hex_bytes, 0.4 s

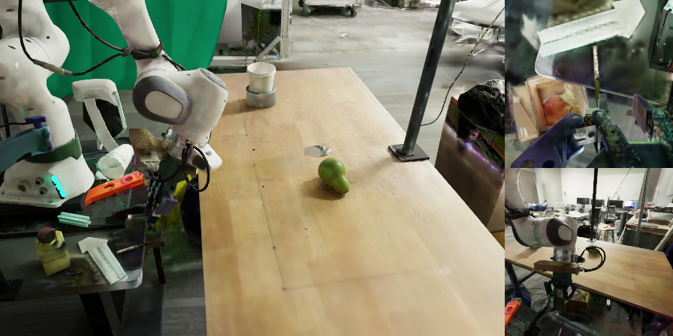R -228 635 694, -45 87 -20, -38 2 93, 28. Camera 612, 0 59 81, 100 0 0

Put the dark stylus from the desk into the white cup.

8267BB85C7FF8127F5AC0
